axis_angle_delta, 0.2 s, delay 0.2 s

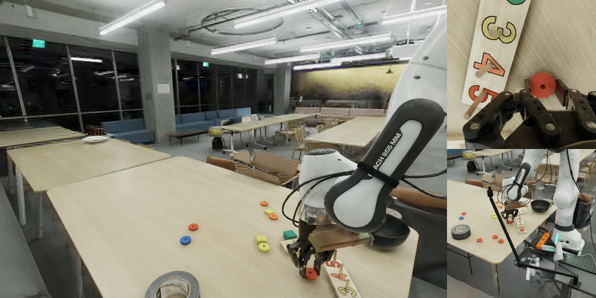R 400 50 16, -2 1 -100, 55 83 -1, 37. Camera 217 571 498, 68 -69 -25, -72 -70 -1

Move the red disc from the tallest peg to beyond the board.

position: 0.5 -0.2 -0.3; rotation: -0.04 -1.00 -0.05 1.4; gripper: 2.5
